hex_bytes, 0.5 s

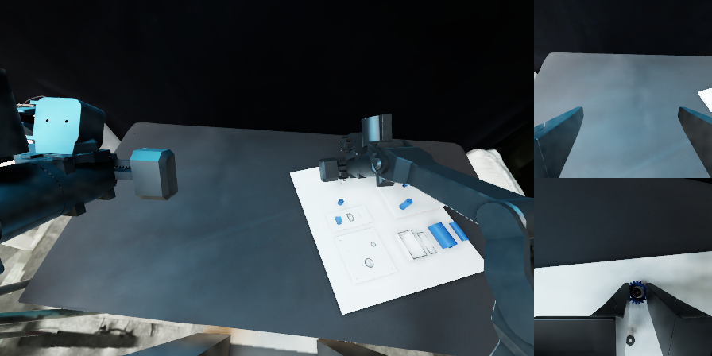R 227 504 363, -8 83 56, 99 0 14, 12. L -207 258 203, 6 64 77, 100 0 -7, 85. Camera 541, 0 84 55, 100 0 0

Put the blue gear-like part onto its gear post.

7F47FF80A7F6806806EA1800800800800800800001
